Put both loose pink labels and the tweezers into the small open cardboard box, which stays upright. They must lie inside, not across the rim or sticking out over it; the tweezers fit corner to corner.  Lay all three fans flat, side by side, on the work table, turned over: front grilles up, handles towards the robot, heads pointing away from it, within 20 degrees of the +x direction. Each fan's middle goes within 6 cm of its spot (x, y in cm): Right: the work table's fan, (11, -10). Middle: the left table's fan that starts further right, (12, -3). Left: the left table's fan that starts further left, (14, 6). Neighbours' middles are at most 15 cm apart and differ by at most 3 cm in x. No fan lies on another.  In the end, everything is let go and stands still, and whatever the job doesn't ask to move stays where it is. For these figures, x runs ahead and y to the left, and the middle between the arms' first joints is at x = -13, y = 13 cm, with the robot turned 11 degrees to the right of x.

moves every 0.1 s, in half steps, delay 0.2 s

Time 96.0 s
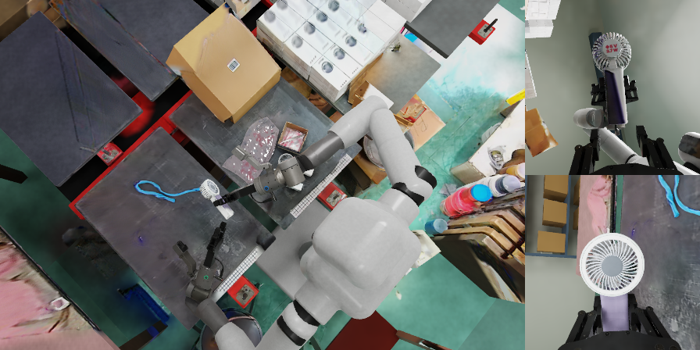C578 R463780286411536472523589540028e587760352 L466788270532453582477412459044e493783164

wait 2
R506512490504496495490e493494502
R527548466516488482490e480480504
R560592444530480465490e464464508
R595624443545472455490e454446510
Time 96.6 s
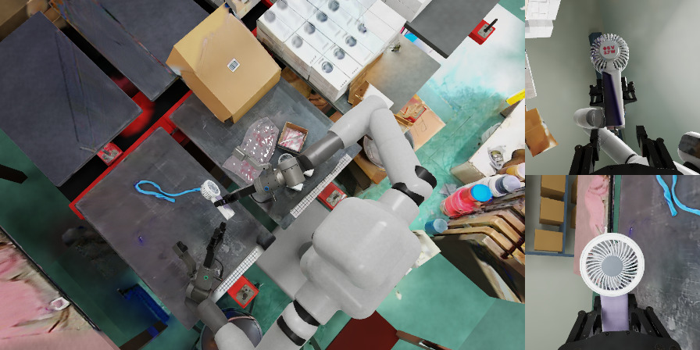C578 R464783285413540471525587543028e586758352 L466788269532453582477412459044e493783164

R624640473559470448490e450432509
R644638520569472446490e449422506
R647618565573476450490e453418502
R632586595569480457490e462424498
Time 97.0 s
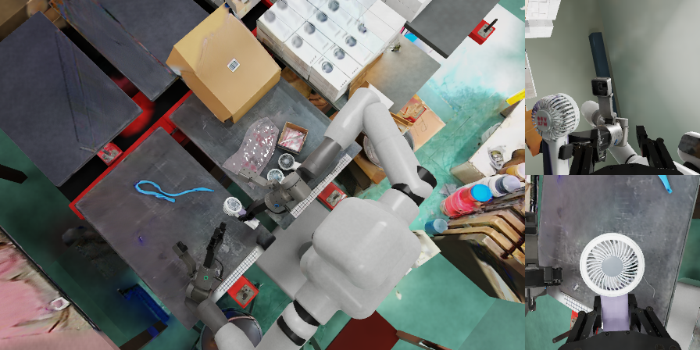C578 R485810279438576479540553574028e578748354 L466788269532453582477412459044e493783164

R604552594556486467490e471438496
R564524567536492481490e483460495
R524506527515496492490e493482499
R506500505
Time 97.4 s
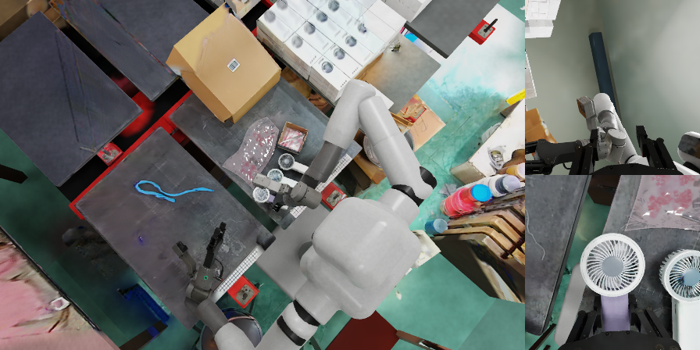C578 R509826295463592511539505592028e571735354 L466788269532453582477412459044e493783164

hold
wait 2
R501512498
R501524498
R501534498
